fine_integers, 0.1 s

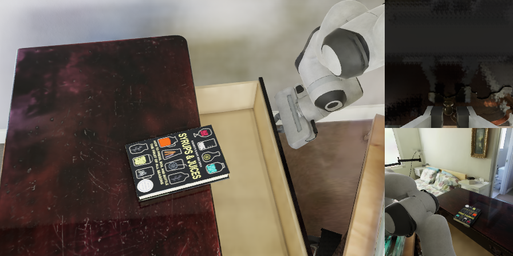R 391 -356 -232, 70 39 -60, 49 -87 0, 13. Camera 292 556 978, 22 -54 -81, -93 -38 0
39086,-35588,-23218,-25376,-6727,-12674,1250

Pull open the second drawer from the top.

38463,-36148,-23212,-25469,-6672,-12595,0
